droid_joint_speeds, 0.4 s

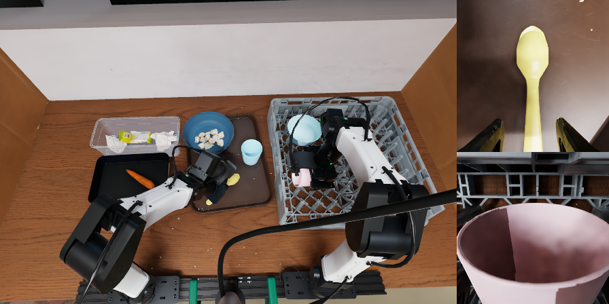R joints -4 100 77 -69 -7 -96, 307 -264 127, -3 12 -99, 100 -1 -3, 91. L joints -34 97 49 -15 7 11, 306 29 62, 34 -34 -88, -72 -69 -1, 36. Camera -13 2 849, 50 -1 -87, -3 -100 -1

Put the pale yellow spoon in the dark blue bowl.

[0.00, -0.02, 0.35, -0.35, 0.01, 0.01, 0.00, -0.01, 0.19, -0.07, 0.26, -0.01, -0.01, 0.60]
